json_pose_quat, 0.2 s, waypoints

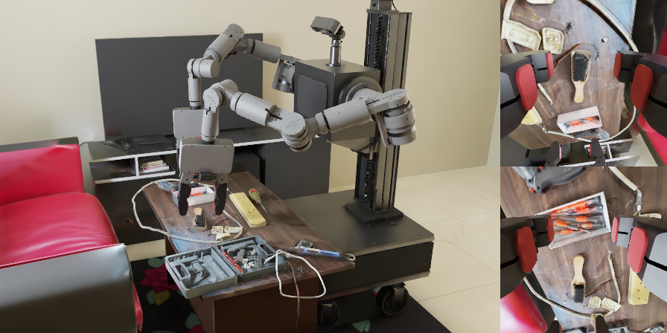R 474 -246 108, -1 -1 -100, -99 17 1, 106. L 537 37 90, 6 -26 -96, 98 -17 10, 106. Camera 936 1683 870, -32 -88 -34, -94 34 0
{"right": {"position": [0.474, -0.246, 0.108], "rotation": [0.005, 0.643, -0.766, 0.000], "gripper": 0.106}, "left": {"position": [0.537, 0.037, 0.090], "rotation": [0.120, 0.763, 0.633, -0.062], "gripper": 0.106}}

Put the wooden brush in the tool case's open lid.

{"right": {"position": [0.475, -0.247, 0.108], "rotation": [0.004, 0.643, -0.766, -0.001]}, "left": {"position": [0.535, 0.027, 0.084], "rotation": [0.120, 0.763, 0.632, -0.064]}}
